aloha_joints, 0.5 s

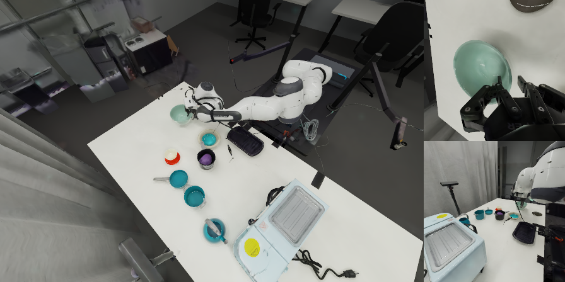R joints 22 76 -69 -106 87 137 -99, 504 -473 86, 12 -38 -92, -26 88 -40, 40. Camera 970 154 990, -39 -36 -85, -67 74 -1
[0.387, 1.329, -1.210, -1.854, 1.517, 2.385, -1.727, 0.45]

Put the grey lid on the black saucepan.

[0.440, 1.274, -1.267, -1.934, 1.473, 2.336, -1.723, 0.45]
